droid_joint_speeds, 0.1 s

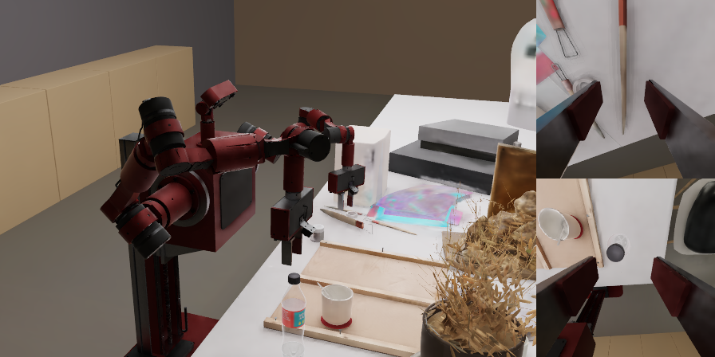R joints 46 64 -27 -90 130 89 57, 407 -319 307, 0 -1 -100, -5 -100 1, 55. L joints -66 -1 71 -139 -85 88 -20, 325 572 76, -1 1 -100, -48 -88 0, 44. Torso joints 377. Base. Head 1 47. Camera 809 -1525 962, -34 88 -34, 93 36 0

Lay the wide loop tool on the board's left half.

[0.00, 0.00, 0.00, 0.00, 0.00, 0.00, 0.00, 0.41, 0.00, 0.01, 0.00, 0.00, 0.01, -0.02, 0.00, 0.52, 0.000, 0.000, 0.000, 0.00, 0.00, 0.00]
